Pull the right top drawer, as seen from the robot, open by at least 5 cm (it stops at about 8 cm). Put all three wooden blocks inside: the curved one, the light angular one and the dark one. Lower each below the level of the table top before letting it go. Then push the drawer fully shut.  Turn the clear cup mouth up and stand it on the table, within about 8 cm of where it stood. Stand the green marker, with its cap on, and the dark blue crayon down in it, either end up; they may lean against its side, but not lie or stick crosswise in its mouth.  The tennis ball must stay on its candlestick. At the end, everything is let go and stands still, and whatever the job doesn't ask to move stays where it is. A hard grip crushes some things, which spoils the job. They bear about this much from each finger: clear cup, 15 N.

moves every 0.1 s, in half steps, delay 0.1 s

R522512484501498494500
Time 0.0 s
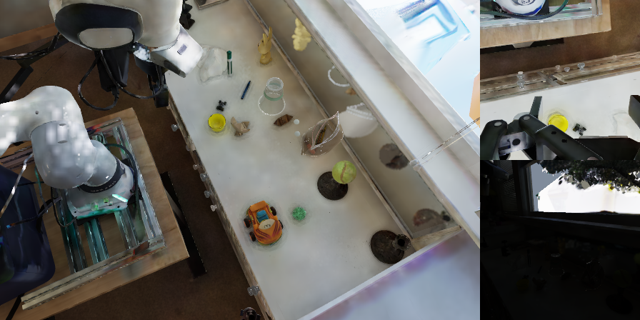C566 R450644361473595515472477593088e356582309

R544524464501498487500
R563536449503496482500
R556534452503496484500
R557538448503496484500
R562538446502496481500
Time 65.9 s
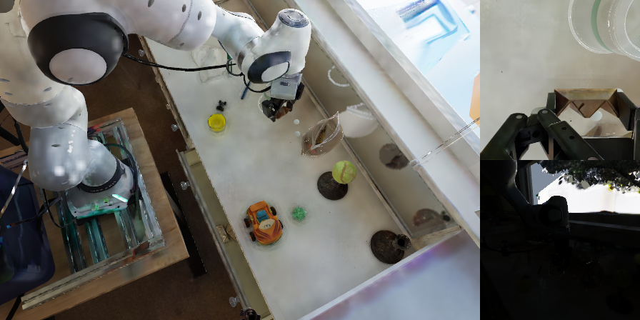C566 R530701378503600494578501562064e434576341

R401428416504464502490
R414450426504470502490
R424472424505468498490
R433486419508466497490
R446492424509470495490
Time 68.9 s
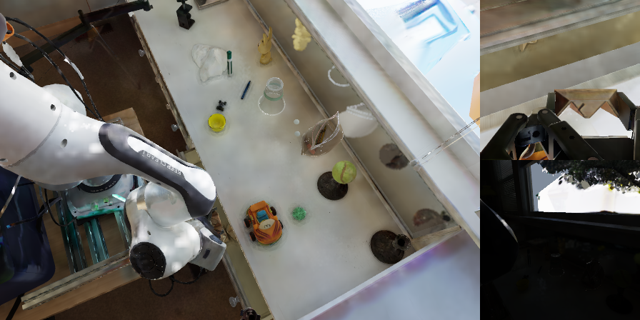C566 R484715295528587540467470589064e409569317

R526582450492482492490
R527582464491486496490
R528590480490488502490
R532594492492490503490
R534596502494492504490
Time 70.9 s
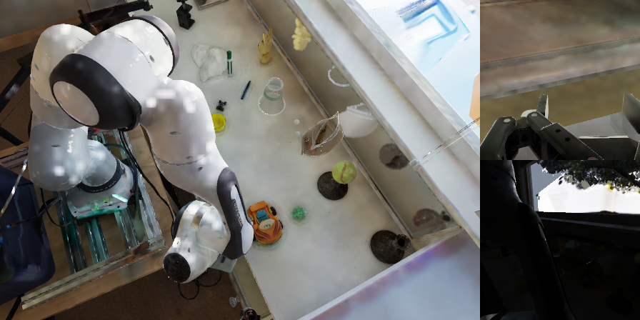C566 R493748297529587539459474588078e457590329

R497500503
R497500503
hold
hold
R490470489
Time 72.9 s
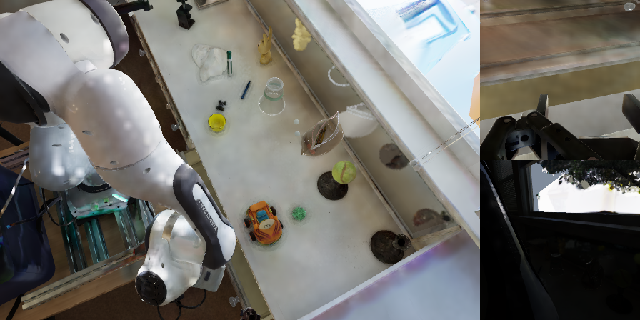C566 R484730284528589536459478588078e437576323

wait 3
R499504497
R499504497
R499504497
R499504497
R499504497
R499504497
R484520478495498502500
R468536458492498503500
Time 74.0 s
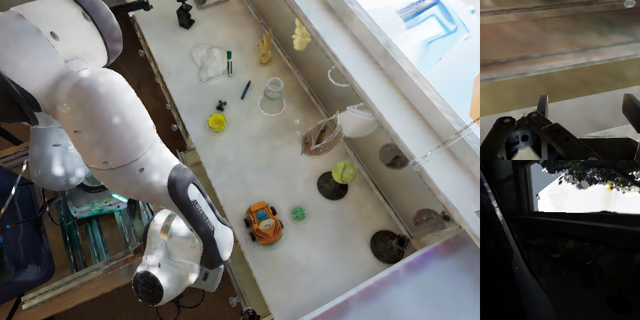C566 R483730283528589535459478589078e438577322

R456550440488498502500
R467542446492498499500
R483560458493498495500
R499576471499498491500
R506596481503498488500
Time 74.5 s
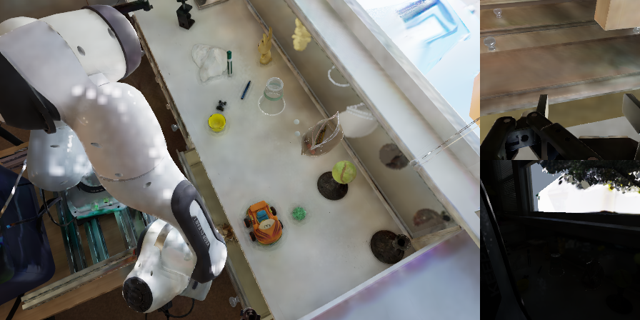C566 R477738277528591531459482590078e445582320

R506580485504498491500
R514580488504498491500
R525576491503500488500
R539558500504500486500
R544540504503500488500
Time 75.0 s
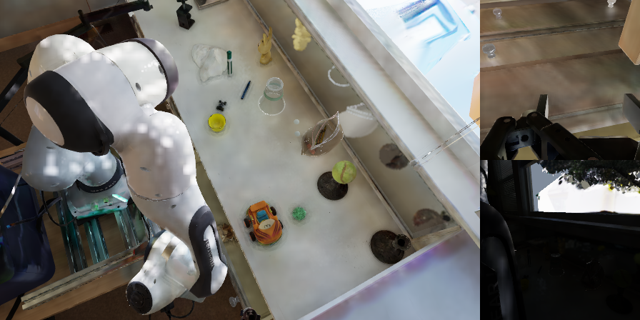C566 R477749276531590532459482590078e455590318

R548522505503498488500
R553512508503500488500
R556506511504500486500
R555506515504502486500
R557506518505502489500
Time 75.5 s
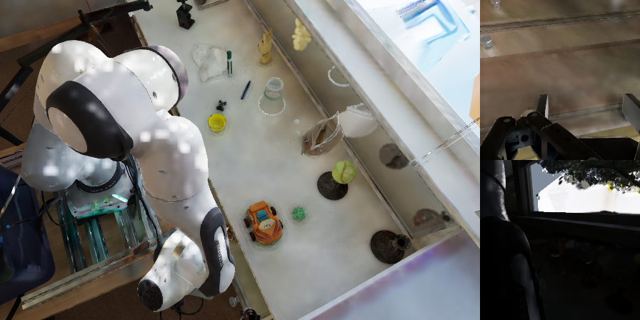C566 R483751278533589533458482589078e458593318

R567506522506502487500
R576506526506500487500
R582506531506502487500
R582506531506502487500
R576506526505502489500
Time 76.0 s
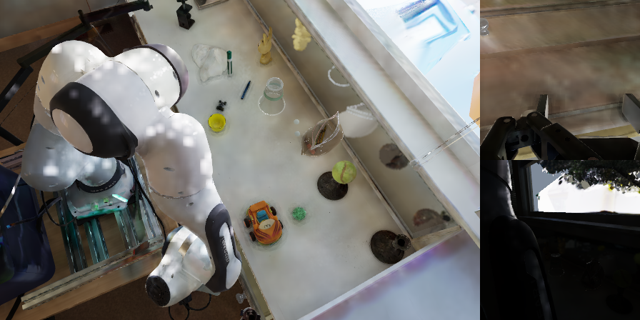C566 R491752282536587534458483589078e459594319

R568506523505502489500
R554504517504502491500
R548504514503502493500
R545504513503502493500
R546504514503504493500
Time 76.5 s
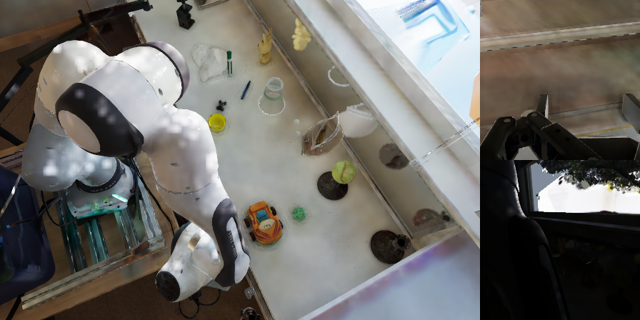C566 R496752284538586535458483589078e459594320

R548504514503504493500
R550504515503502493500
R548504514503502493500
R543504512503502493500
R538506508503502493500
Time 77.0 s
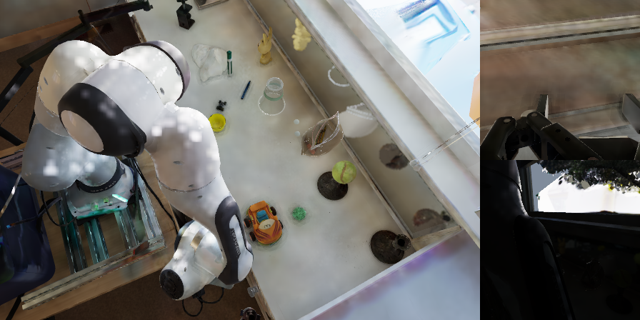C566 R499752286539585535458483589078e460594320

R534506506503502493500
R532506507502502494500
R530506506502502494500
R530504506502502494500
R527504507502502494500
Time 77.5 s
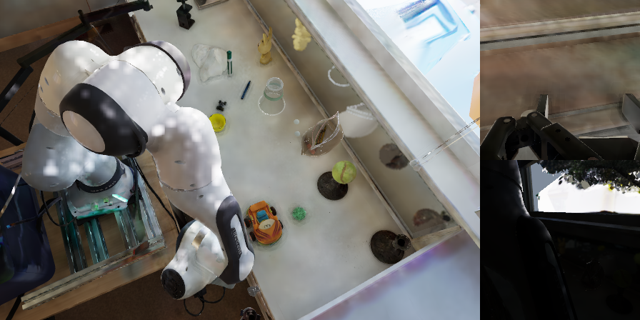C566 R500752286540585535458483589078e460595320

R521504507
R513502506
R513500506
R512498507
R510498507
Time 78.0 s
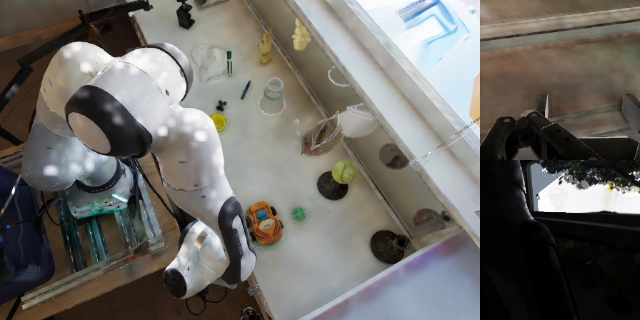C566 R502752286541584535459483590079e459594320

R510498507
R510498507
R510498507
R510498507
R510498507
R510498507
R474472495
R437448484501498498500
R418406482498496506500
R400370485494494515500
R416384498494498513500
R427372518495502517500
R427366532494502524500
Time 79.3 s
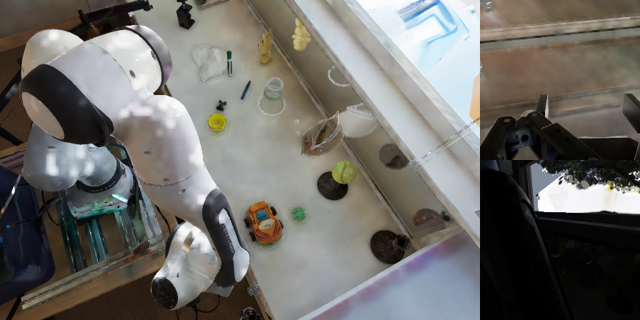C566 R494735281533588534457482589078e444582321

R436364547498510530500
R457362564503518529500
R477370584510528528500
R486382594513534530500e295454460
R493388597515538531506e326472469
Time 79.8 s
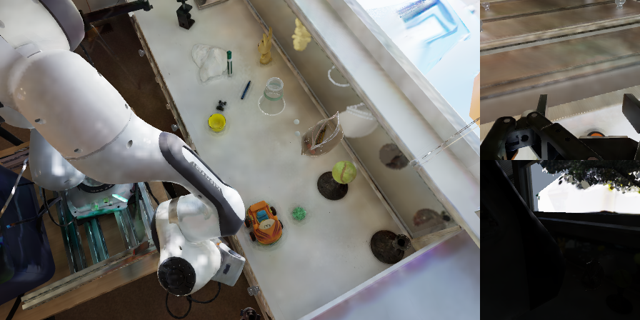C566 R492713290515593534472471592079e419570320

R498392601518540534506
R500394600519540537507
R500400587517538536500
R502414577516538538500
R503428573516536539500
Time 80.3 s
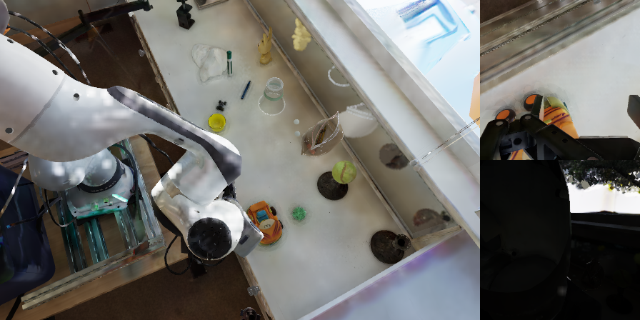C566 R498696309505590542499457591087e405567319

R503450573515534541500
R506466572513532540500
R502484555510526533500
R508496558510526533500
R512502562511528535500
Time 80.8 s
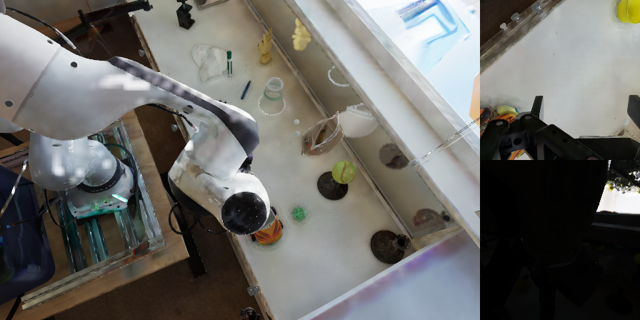C566 R501686324496586551525451584087e406567321

R510506552508524532500
R513506556508524532500
R517506562509526534500
R511506550509524530500
R514504554508524532500
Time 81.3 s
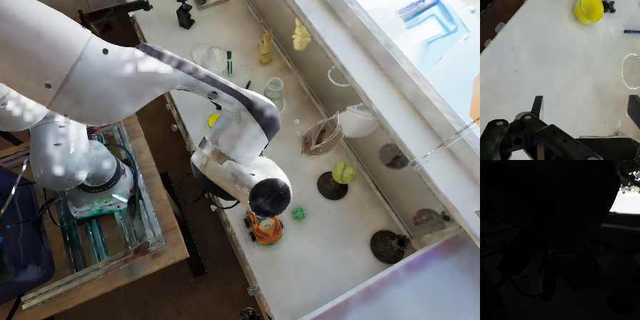C566 R506685338490580559545451574087e414568324

R516504559509526534500
R512504549508524532500
R516504553508524532500
R518504558509528534500
R514504548508524532500
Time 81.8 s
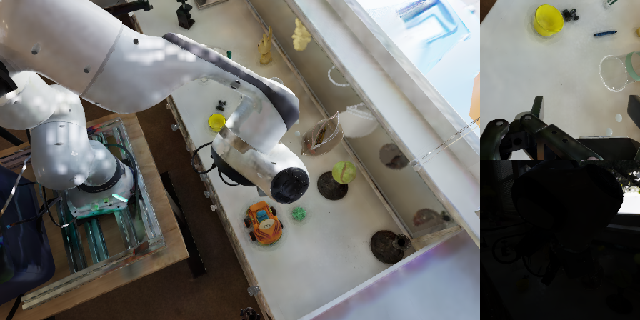C566 R512682353486572568565455561087e422570328

R515506552507524534500
R519504556508526536500
R515506546506524531500
R517506551507526534500
R519504556509528534500
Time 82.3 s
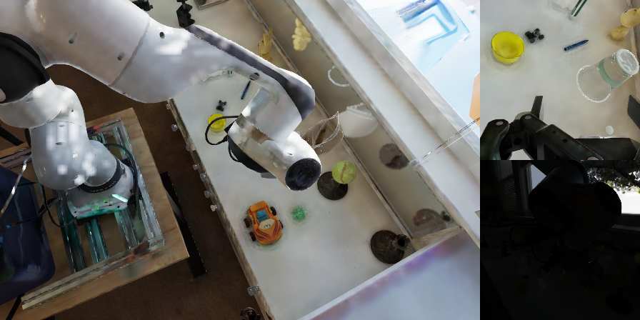C566 R517681367484563576580463547087e428572331

R513506545508524532500
R516506548507524534500
R520506554508526536500
R516506544506524531500
R518508549507524534500
